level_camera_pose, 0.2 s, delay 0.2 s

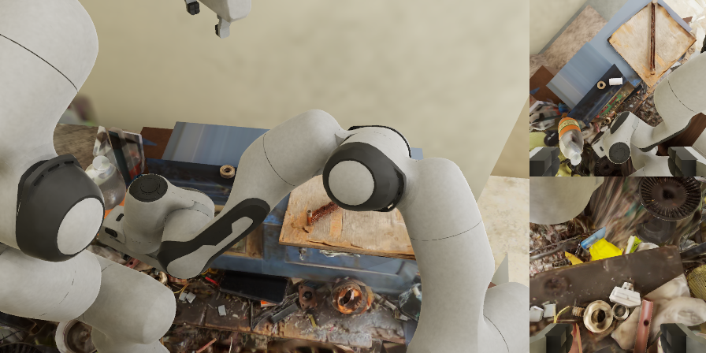R -288 936 627, -24 97 5, -91 -25 34, 63. L -93 373 715, 0 100 0, 58 0 -81, 77. Camera 1090, 0 72 69, 100 0 0
R428734407476597505409475534063 L477593429500600500558500419077

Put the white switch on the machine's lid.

R421747408465589530429454554064 L477593429500600500558500419078
